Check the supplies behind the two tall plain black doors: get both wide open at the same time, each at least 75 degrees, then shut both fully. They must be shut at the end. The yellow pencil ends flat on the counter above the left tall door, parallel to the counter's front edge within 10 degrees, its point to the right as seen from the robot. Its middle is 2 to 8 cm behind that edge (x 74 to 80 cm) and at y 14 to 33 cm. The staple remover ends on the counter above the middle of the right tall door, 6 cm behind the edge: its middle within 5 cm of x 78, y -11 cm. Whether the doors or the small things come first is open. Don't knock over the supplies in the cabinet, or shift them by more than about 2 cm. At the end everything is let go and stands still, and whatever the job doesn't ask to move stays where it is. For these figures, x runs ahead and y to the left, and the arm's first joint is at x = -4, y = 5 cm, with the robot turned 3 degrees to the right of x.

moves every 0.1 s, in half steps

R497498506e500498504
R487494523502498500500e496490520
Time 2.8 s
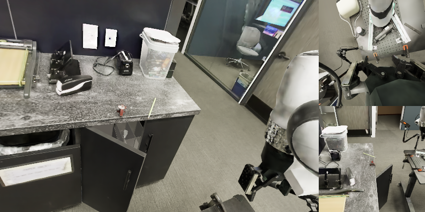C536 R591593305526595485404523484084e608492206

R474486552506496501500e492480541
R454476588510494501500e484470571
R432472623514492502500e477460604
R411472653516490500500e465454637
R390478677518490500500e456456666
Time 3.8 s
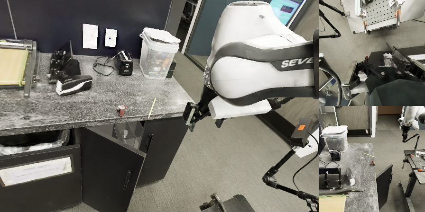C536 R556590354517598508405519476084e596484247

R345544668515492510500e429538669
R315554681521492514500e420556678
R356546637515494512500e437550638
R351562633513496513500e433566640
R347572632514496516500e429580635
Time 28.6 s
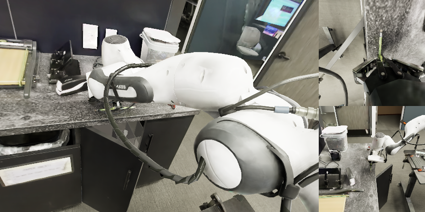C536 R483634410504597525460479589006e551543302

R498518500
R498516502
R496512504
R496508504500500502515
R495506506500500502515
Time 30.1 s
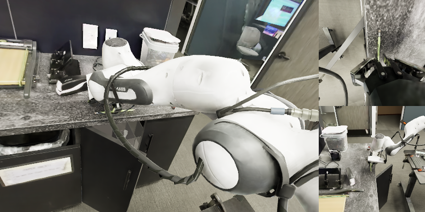C536 R482636410504597524460479589022e551544302

hold
hold
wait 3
R502478496
R503454494500498498500
R510448485498482496500
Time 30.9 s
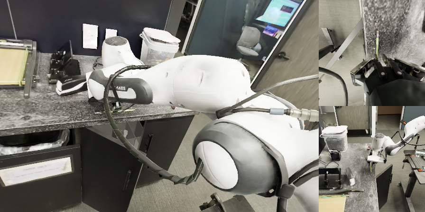C536 R481634411503597525459478589022e552544302

R521448474497468494500
R530464465495456489500
R541482458493450489500
R543494458495446489494
R545502457497444490494
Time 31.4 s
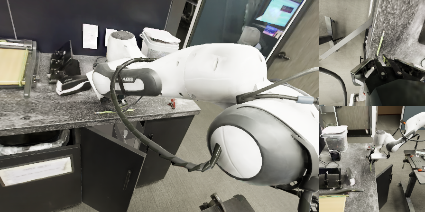C536 R483630409499597523437482575018e555537302

R545502457497444490493
R545500455499444490500
R545498453499444490500
R545498453499442490500
R545498453501442490500
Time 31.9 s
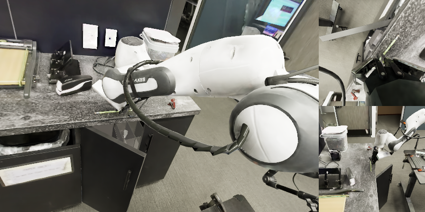C536 R488632405495598520415486550013e560530302

R545498453501442490500
R545500453501442492495
R545500453503442492495
R545500455503442492494
R547500455505442490500
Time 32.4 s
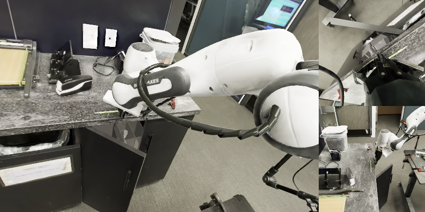C536 R492634401491598518402488518007e566525302

R545498453505442490500
R545498453505442492500
R545500453505442492500
R545500455507442493500
R545502453507442493494
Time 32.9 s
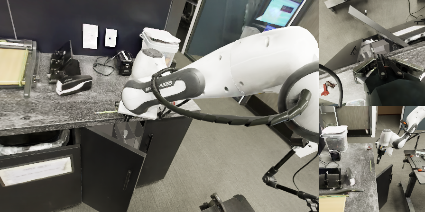C536 R497636396487598516402490483005e572521303

R546506451507442493494
R544528446505456492495
R542552442501468492500
R539570438499476490500
R528554449501482492500
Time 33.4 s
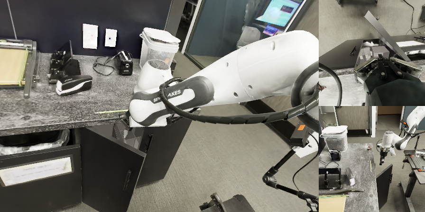C536 R502643389487598513408492462000e575519303

R516552443501488494499
R509552435498492496499
R506556426496494496499
R493540413496496498499
R484524404496496498499
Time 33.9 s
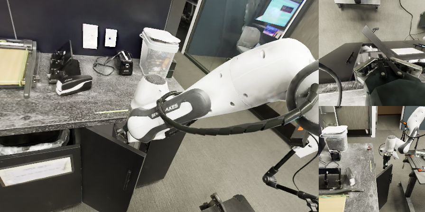C536 R501653379487599509409492459000e574520303

R479508397496498500499
R485500412
R482494406496500500499
R479490401494502499500
R473488395494502499499
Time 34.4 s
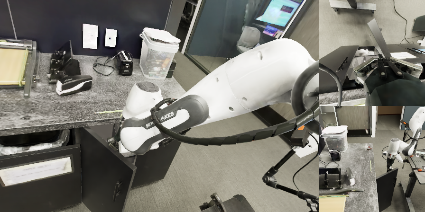C536 R495654366485599505410488458000e573519302

R481488411
R473490411494502499499
R467490410494504499499
R460490407494504501499
R474490425
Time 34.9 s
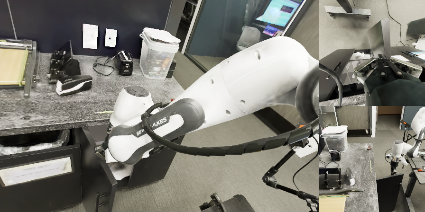C536 R486654354483599500411485458000e570517299

R475490431
R477492437498502498499
R489492453
R498492464
R526492485500504496514
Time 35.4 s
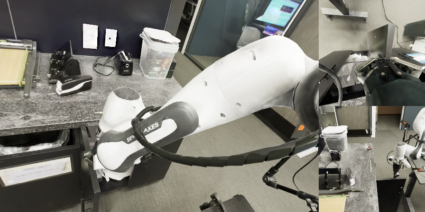C536 R480654347482598498411483457001e568517298

R548494501502504496500
R574494520502504496510
R593494532504504496500
R599494537506500497500
R598496543508500497508
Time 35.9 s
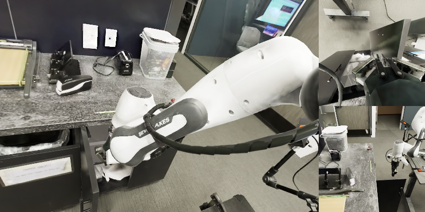C536 R489654354483598499410484460013e572517300

R594498546510498497507
R589498548512498497506
R583502553516496498504
R580504557519496496505
R576506559519496496500
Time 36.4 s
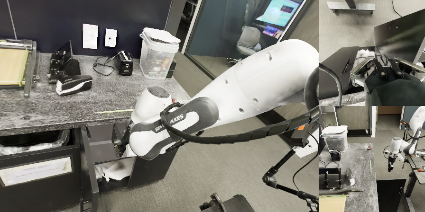C536 R502655367482598506409486461024e577517302

R572510562519496496505
R568514564519496496505
R565518567518496498500
R561520571518496498500
R558522575518496498500
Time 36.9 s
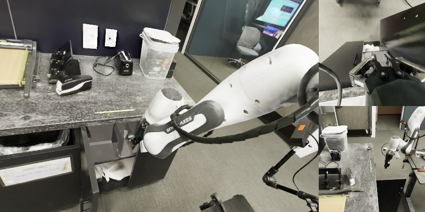C536 R513656380483597516409490460029e579518304

R556522576518496498500
R554522578518496498509
R554522580518496498509
R554522580518496498507
R550520576518496498504
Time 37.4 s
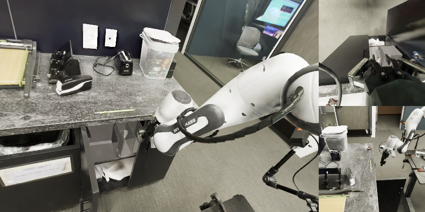C536 R524660396483595526408494461038e581524308

R543520567516496498500
R536518556514494498500
R529514545512494497500
R524512537510494497500
R517508526508494497500
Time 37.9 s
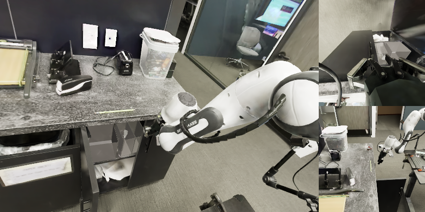C536 R530662406483593532408496461043e583528311

R516506522508494497500
R514506518508494497500
R516506516508496497500
R516506516508496497500
R516506516506494497500
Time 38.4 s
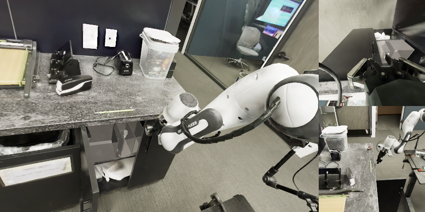C536 R532662409483592535408497461043e583530312

R515506514506494497500
R511506509506494497500
R508504505504494496500
R506504501504494496500
R506502501504494496500
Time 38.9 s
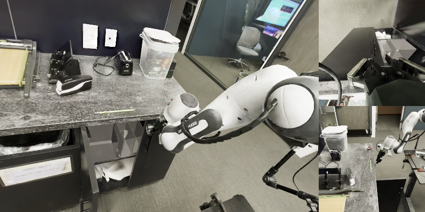C536 R533663411483592536408498461043e583531313

R506502499504494496500
R506502499504494496500
R504504496
R502502496
R501502494
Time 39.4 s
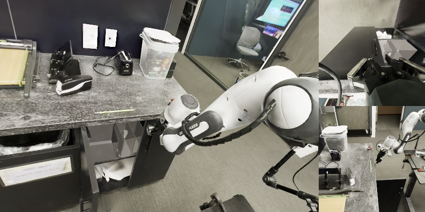C536 R534663412483591537409500459043e583532313

R499500494
R499498494
R501498494
R502498496
R504498496
R502496496
R502496498
R500496498
R500496498
R501514508
R504530519
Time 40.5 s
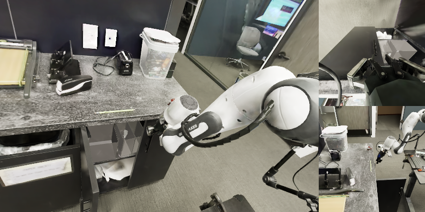C536 R534664411483591537409500458043e582533313

R501558532
R497582544
R493588549
R488586551
R489562543
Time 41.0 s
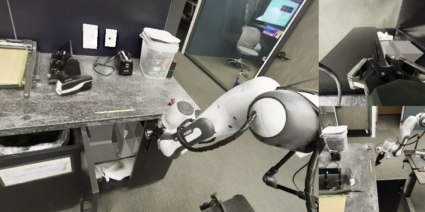C536 R534673414484592537409500459043e582540316

R490540535
R493524527500500500460
R493514523500498500460
R494512517500498500460
R495512513498498500468
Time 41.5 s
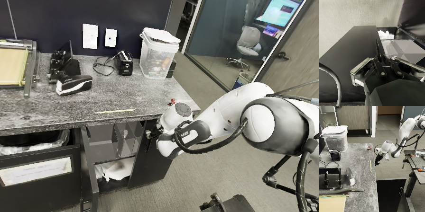C536 R533677417484591538409500459018e582546318

R495510508498500500477
R496506504498500502486
R492502499498500502487
R494502499498500502487
R494502499500500502487
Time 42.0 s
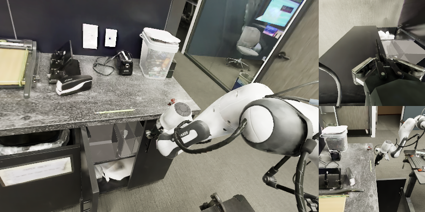C536 R533677418484591537409501459013e582546318

R494502499
R494502499
R494502499
R494502499
R504502482498498502490
R514502467498494500490
R532502443496490500490
R551502419496486500490
R565502402494484497490
R582502390490484495490
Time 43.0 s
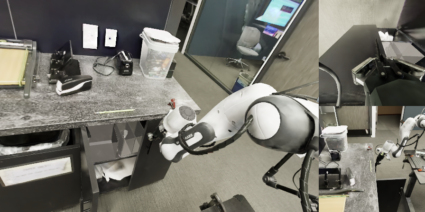C536 R536677414480591538412500453013e585544318

R595502384488486495490
R603502382488488495490
R613502385489488493490
R618502392489488493490
R617502402489490493490
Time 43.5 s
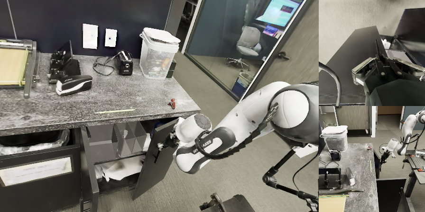C536 R546677402478592534416500445013e593537317

R610502415491492493490
R601502426492494495490
R578500444492498495490
R559500458494500495490
R544500469494502495517
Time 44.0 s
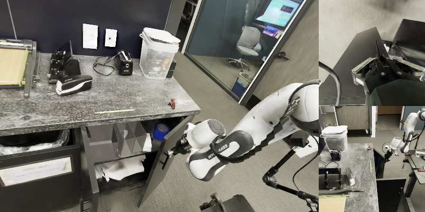C536 R558678393478593530419500441013e601533316

R535500474496502496517
R533500475496502498517
R529498477496502498510
R518494482
R507488489
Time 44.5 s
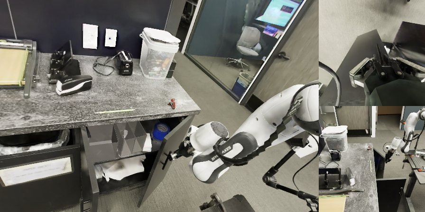C536 R562679391479594528418499442030e603532316

R501486494
R498488498
R498492500
hold
hold
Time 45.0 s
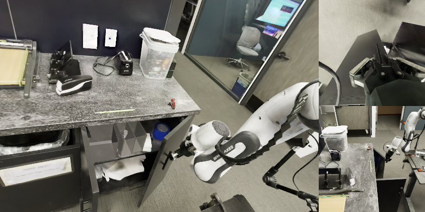C536 R562677390479594528419500442030e603530315

R498504500
R500480498501504494500
R504458496499506490500
R502414484498512484500
R497378470496518479500
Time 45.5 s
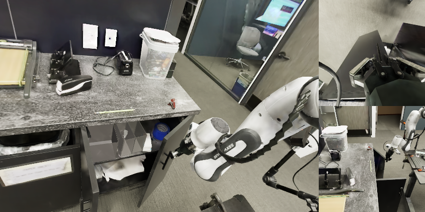C536 R562672390484594529418503443030e599525311

R470370438492520483483
R445378410485520488483
R429408408483518494474
R426434418482516500483
R426452436484516502491
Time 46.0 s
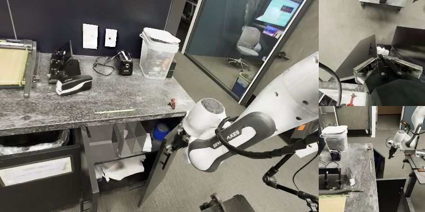C536 R552654379492597524414506449001e592508298

R448474460488512503500
R445488492490512503500
R434500519490512503500
R417506541490512503499
R423508544492510503499
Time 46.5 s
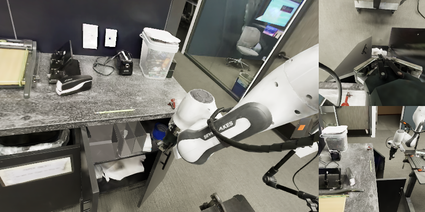C536 R543649375494598518412503453001e589505295

R429518565492510503499
R439526580493510505499
R441528596493510505499
R469530603495510506499
R495528602497506506499
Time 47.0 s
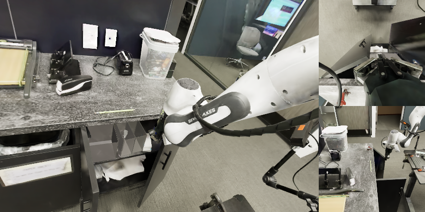C536 R535649387496599517409503458001e587512301

R519528601499504506499
R523524581
R541522569500500504499
R552520556
R567518551498498502499
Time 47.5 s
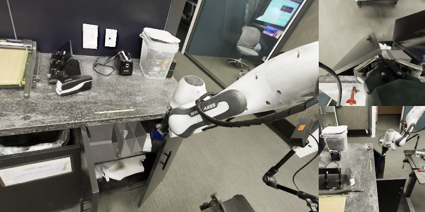C536 R542650398496598518409504460001e590516305

R550518542
R556518520496500502499
R562518501494500499499
R574518488492500497499
R564516483492498499499
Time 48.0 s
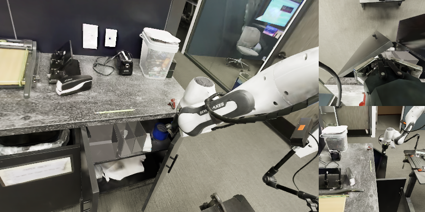C536 R555651402498598517408505460001e594517306

R575510478492498497499
R581504473492498495499
R592500470493498493499
R577498472495498493499
R581496479495498493499
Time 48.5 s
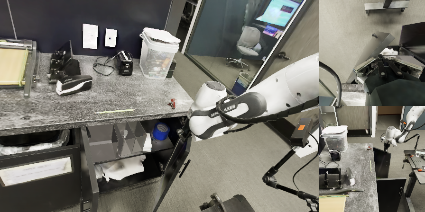C536 R569653398502599514408507460001e598515305

R586496483497498494499
R596498488497498492499
R581498491497498494499
R583498499497496494499
R576498504499496494499
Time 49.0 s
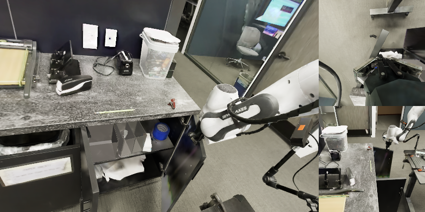C536 R585653396507599512409511461001e602512303

R572498508499496494499
R563500509499496494499
R553500508
R537500508
R529500509
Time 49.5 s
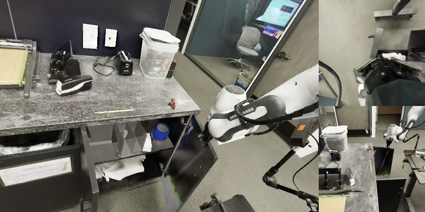C536 R595653397510599512409514461001e605512303

R525500511
R525500513500496498499
R525500515
R527500515
R526500517
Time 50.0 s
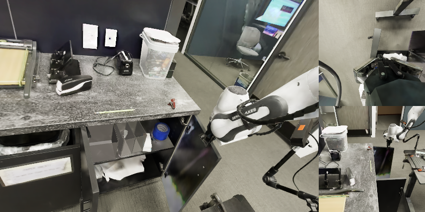C536 R598653397511599512409515461001e606512303

R524500517
R518502516
R512502515
R506502515
R504502515
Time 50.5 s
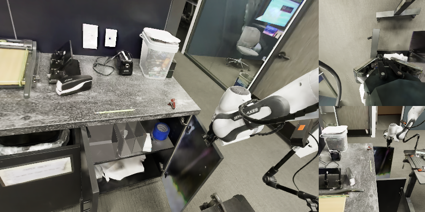C536 R600652397511599512409515461001e607512303

R504502515
R504502515
R503504510
R501508508
R497510506
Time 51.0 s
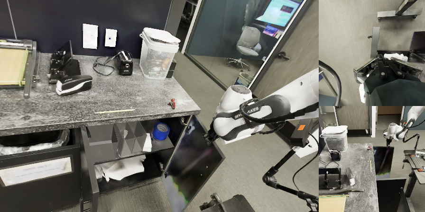C536 R602652399511599512410515459001e607512303

R494510503
R494506501
R494504499
R494500497
R496498498
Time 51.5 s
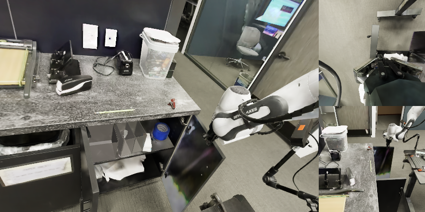C536 R601653400511599512410515459001e607513304

R496498498
hold
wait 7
R500476498
R498454500
R509414507
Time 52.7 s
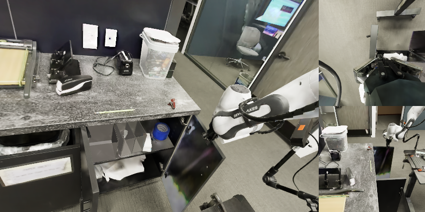C536 R601651400510599512409514460001e608512303

R523382513498500498499
R552402518494500497499
R574436522492498497499
R588476526490498499499
R566500521494498501499
